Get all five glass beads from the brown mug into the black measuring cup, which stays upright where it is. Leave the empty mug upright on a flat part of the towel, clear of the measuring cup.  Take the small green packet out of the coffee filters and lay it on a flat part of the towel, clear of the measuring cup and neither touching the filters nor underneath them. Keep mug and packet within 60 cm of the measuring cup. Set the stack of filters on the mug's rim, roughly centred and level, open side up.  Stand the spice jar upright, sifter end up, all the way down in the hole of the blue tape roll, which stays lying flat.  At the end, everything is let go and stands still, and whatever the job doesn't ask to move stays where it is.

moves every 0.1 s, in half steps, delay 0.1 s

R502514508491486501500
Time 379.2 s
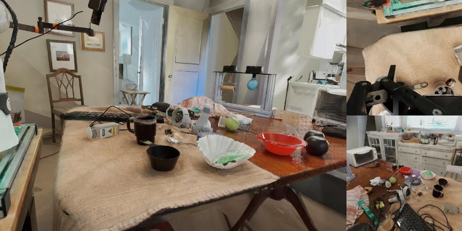C512 R451473378481596478467515593088e349398359

R507530516483472503500
R511550526473454505500
R517566532465440504500
R519574535463434504500
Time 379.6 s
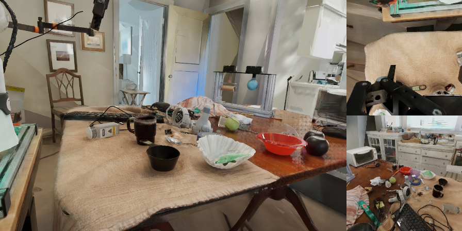C512 R451477381484593468455521587088e351396360

R520576534461432505500
R520574534462430506500
R522572533462430506500
R522572533462430506500
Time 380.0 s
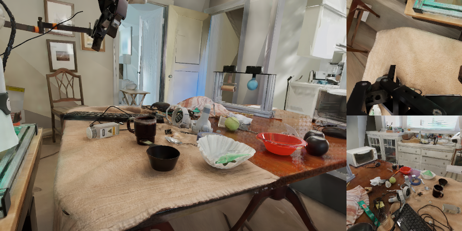C512 R454488387496585447429535561088e359393363

R523570535462430506500
R521570536462430506500
R522570538462430506500
R522572538460430507500
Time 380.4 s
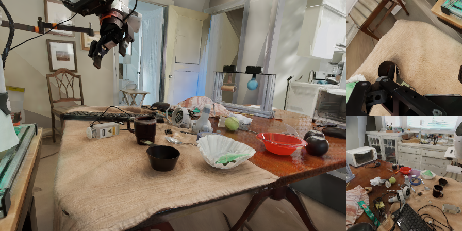C512 R457498393515573433412541525088e367391368

R522572541461430509500
R520574542461430509500
R521574543461432509500
R519574544461432509500
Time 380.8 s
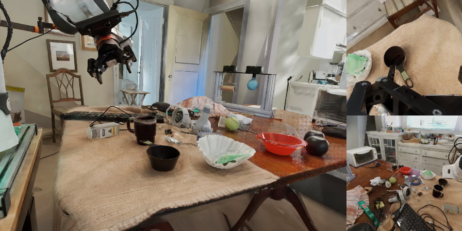C512 R460508399538559429409540485088e376390376

R518574545463432508500
R516576546463432508500
R516576546465434507500
R514578547464434505500
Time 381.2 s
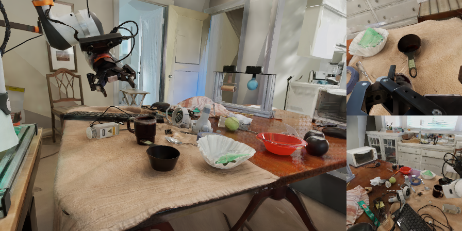C512 R463518405560547435421528446088e387391385

R513578548465434504500
R511578547465434504500
R511574547463436504500
R509562539469446502500
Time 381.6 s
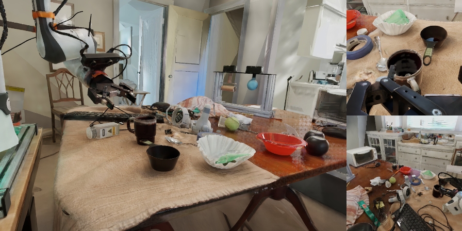C512 R465529412579539452444512418088e399394394

R508552533475454501500
R505530520486472499500
R506512510492484498500
R505498504496494498500
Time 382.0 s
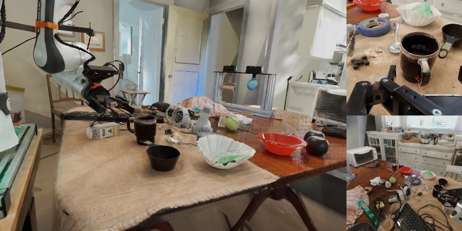C512 R466538416587536466463500407088e408399401

R507492503
R507490503
R507490503
R507492503
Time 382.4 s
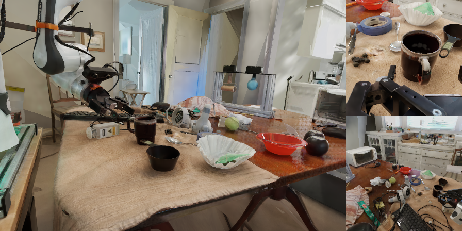C512 R466538417587535467464499407088e409400402

R505494501
R503496501
R503496501
hold
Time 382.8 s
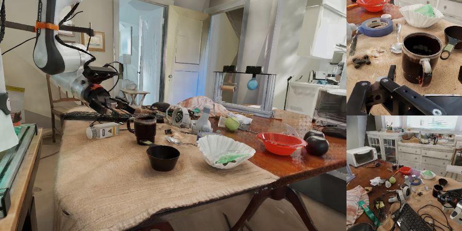C512 R467538417588534467465499406088e409400402

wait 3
R531508486
R561520473
R582532463
R590546456
R569552464503504505500
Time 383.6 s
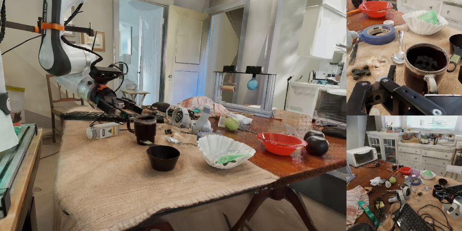C512 R476537414590532469467500406088e411400401

R547554474504504507500
R521546488504504507500
R505538497504504507500
R498532501506504506500
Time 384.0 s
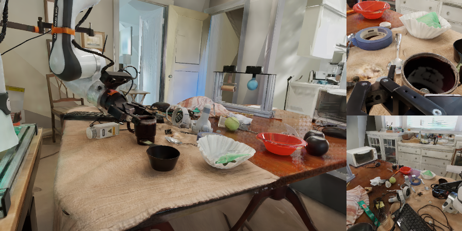C512 R484540410589531468467499406088e417403400

R496528500505502504500
R495528499505502504500
R493528497505502504500
R495524496505502504500
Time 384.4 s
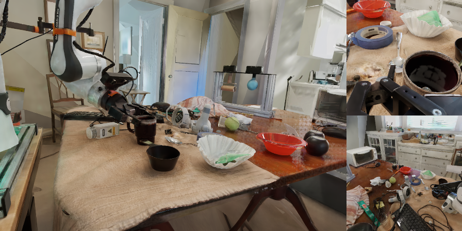C512 R484541411589532468467499406088e418403401

R498518497
R500510500
hold
hold
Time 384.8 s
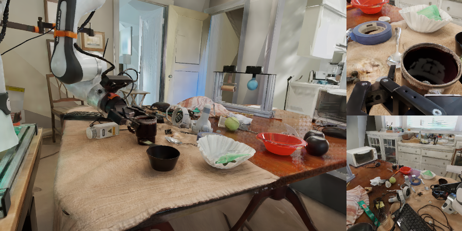C512 R484543410589534468466500406088e420404401

hold
hold
R498500501498500501460
R498500501498500501460
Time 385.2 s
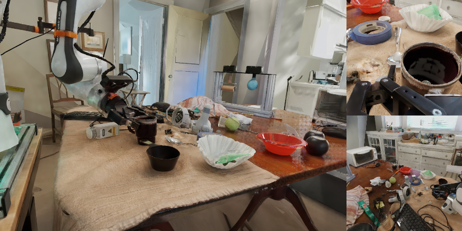C512 R484544410588534468466500406087e420404401

R500500500498500501460
R499500498498500501460
R499500498498500501460
R499500498498500501460
